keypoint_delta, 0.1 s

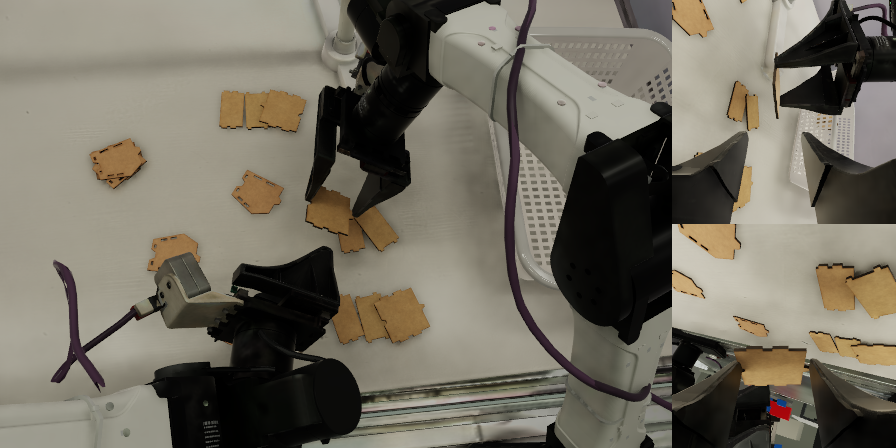R 54 625 284, -38 90 -20, 92 36 -14, 57. L 22 599 188, 7 29 95, 42 -88 24, 44. Camera 719, 8 93 37, 100 -9 0

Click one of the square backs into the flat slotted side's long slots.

R494488498511502493483492497 L510496501496488503496498503
